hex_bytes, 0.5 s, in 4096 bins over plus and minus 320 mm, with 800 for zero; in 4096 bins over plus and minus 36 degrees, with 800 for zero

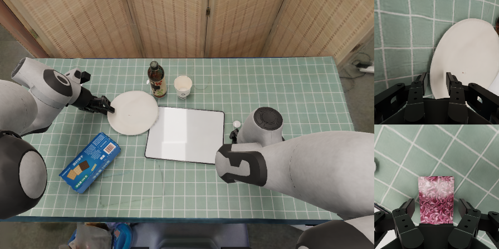R 187 837 215, 0 100 -1, 53 0 -85, 69. L -333 821 386, 47 89 0, 89 -47 1, 31. Camera 853, -2 93 37, 100 2 0

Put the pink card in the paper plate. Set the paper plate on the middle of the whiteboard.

8017FF8097FB8077FCB5E8057FF8087F6807809FFB
